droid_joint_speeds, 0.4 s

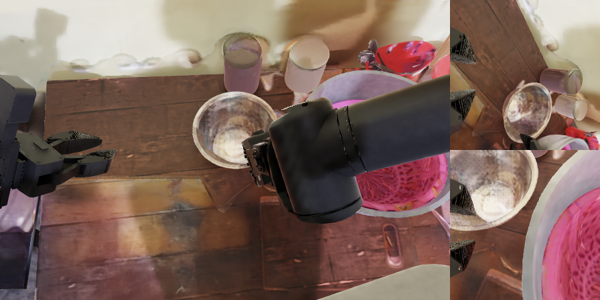R joints -106 -15 119 -110 119 -58 -6, 450 -11 90, 32 10 -94, -90 -29 -34, 32. L joints -24 89 -27 -124 87 41 -6, 444 250 202, 48 -51 -71, -64 -76 10, 33. Camera 148 59 819, 42 -2 -91, -5 -100 0

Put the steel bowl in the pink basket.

[0.05, 0.02, 0.02, 0.06, 0.04, 0.03, 0.00, 0.66, 0.00, 0.00, 0.00, 0.00, 0.00, 0.00, 0.00, 0.63]
